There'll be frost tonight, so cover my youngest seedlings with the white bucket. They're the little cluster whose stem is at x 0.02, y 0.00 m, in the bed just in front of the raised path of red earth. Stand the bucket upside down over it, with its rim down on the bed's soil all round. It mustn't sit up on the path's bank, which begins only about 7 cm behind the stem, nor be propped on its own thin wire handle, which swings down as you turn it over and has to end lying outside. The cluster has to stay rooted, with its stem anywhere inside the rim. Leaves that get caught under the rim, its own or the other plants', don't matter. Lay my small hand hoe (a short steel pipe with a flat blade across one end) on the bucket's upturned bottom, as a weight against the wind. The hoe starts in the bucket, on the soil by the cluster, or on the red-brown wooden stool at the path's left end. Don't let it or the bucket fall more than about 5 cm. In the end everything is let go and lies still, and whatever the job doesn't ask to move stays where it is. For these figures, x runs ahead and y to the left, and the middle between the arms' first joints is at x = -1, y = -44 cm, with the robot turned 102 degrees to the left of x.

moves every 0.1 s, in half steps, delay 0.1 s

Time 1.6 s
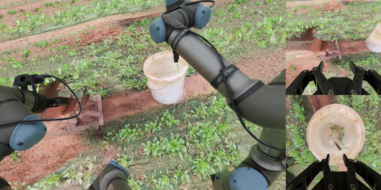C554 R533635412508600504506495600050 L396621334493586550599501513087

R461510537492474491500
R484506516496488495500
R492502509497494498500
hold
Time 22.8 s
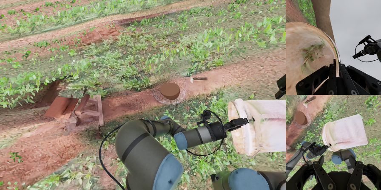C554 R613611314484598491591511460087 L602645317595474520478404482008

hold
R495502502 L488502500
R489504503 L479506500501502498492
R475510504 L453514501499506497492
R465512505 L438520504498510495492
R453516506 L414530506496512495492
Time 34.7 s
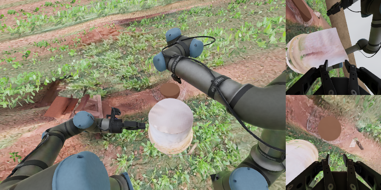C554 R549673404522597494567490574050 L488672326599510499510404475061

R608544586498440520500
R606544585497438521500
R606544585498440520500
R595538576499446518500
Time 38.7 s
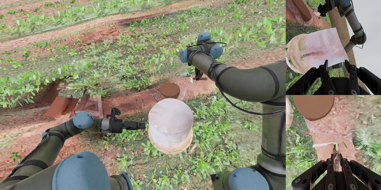C554 R581705432499598482505518598023 L488672326599510499510404475061

R497424494
R482408474504500500490
R471410454507500499490
R449412423512500500490
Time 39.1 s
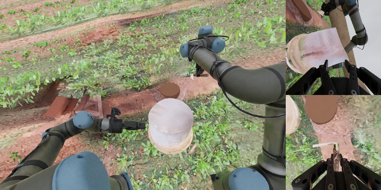C554 R579693430499599483504517599023 L488672326599510499510404475061

R440416411513502498490
R432418400514502499490
R432418400515502497490
R433420398515500497490
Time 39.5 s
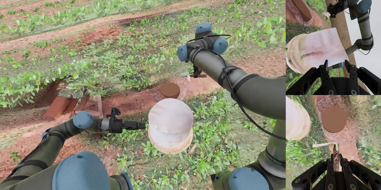C554 R568678414500600491505509599023 L488672326599510499510404475061

R432418397514500496490
R433420398513500498490
R432420397513500498490
R433422398514502499490
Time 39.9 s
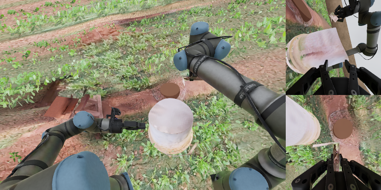C554 R556664396502600500505500600023 L488672326599510499510404475061

R432420397515502497490
R433428395514502499490
R429436393513500498490
R428458388513500501490
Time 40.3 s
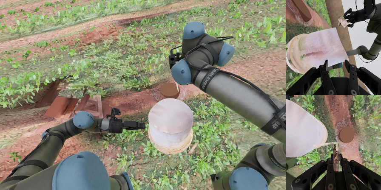C554 R543650377503600509506491599023 L488672326599510499510404475061

R424472386514500499490
R423488381515500502490
R420492381513500501490
R431508394511500501490
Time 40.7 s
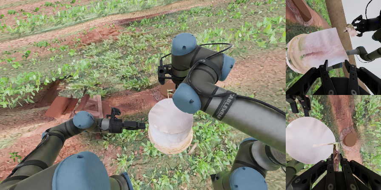C554 R529645357503598517506483598023 L488672326599510499510404475061

R440516411511502501490
R466538446507502499490
R480550470
R498554495
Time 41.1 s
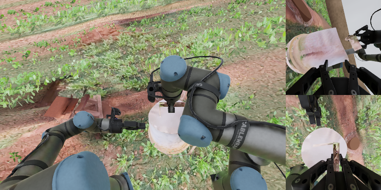C554 R519649343503597523507477597023 L488672326599510499510404475061

R499546497
R503528499
R503520499
R502508501500500500525
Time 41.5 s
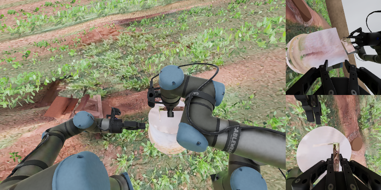C554 R519657342503597523507477597023 L488672326599510499510404475061

R502504501502500501525
R502500501500500500525
R503500499500500500518
R503502499500500500506
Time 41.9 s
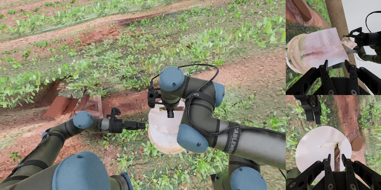C554 R519657342503597523507477597045 L488672326599510499510404475061

hold
hold
hold
hold
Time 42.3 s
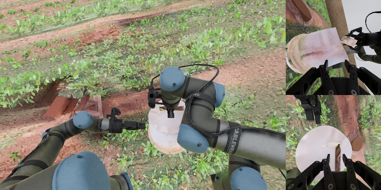C554 R519657342503597523507476597048 L488672326599510499510404475061

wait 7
R500484500
R500468500
R497430501
R497406501
R497386501
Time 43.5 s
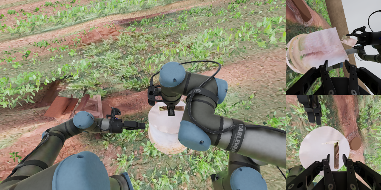C554 R519650342503597523507476597048 L488672326599510499510404475061

R500390500
R500414500
R497438501
R497472501
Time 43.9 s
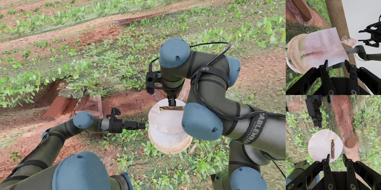C554 R519632342503597523507476597048 L488672326599510499510404475061

R497486501
hold
hold
hold
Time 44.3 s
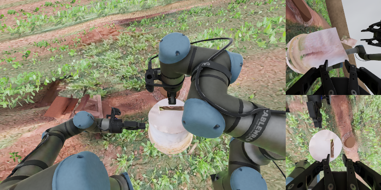C554 R519630342503597523507476597048 L488672326599510499510404475061

hold
hold
hold
hold
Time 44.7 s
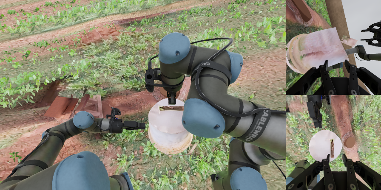C554 R519630342503597523507476597048 L488672326599510499510404475061

hold
hold
hold
hold
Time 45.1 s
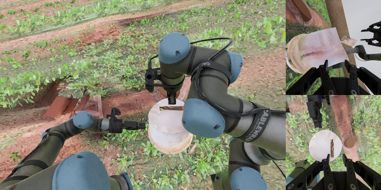C554 R519630342503597523507476597048 L488672326599510499510404475061

hold
hold
hold
hold
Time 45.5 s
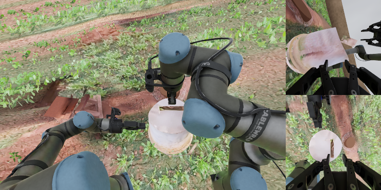C554 R519630342503597523507476597048 L488672326599510499510404475061

done
